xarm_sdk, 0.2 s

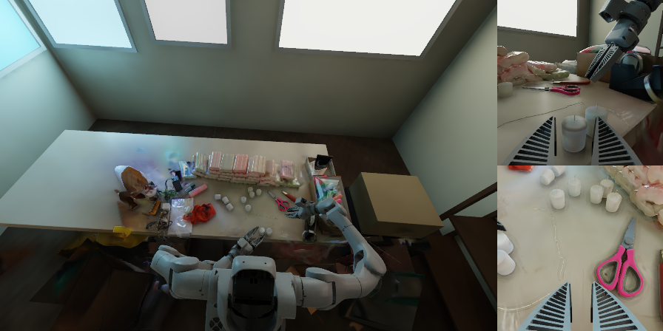R 516 -232 71, 23 55 -80, 92 -38 0, 28. L 388 -56 42, 73 -66 -15, -67 -74 1, 53. Camera -114 29 1327, 63 1 -78, 6 -100 3
right.set_servo_cartesian([516.1, -232.0, 71.0, 179.8, -36.5, 67.6])
right.set_gripper_position(200)
left.set_servo_cartesian([387.7, -55.8, 42.2, 174.8, -81.4, -36.9])
left.set_gripper_position(376)

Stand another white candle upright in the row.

right.set_servo_cartesian([516.1, -231.9, 70.9, 179.8, -36.4, 67.7])
right.set_gripper_position(212)
left.set_servo_cartesian([388.5, -46.5, 51.2, 164.6, -79.1, -24.9])
left.set_gripper_position(383)
